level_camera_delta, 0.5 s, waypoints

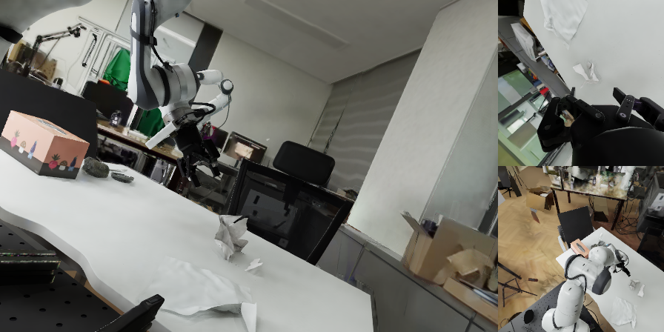R -77 117 890, 73 67 -13, -47 64 61, 88. Camera 281, 1 3 100, 92 -39 0

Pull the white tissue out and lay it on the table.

done
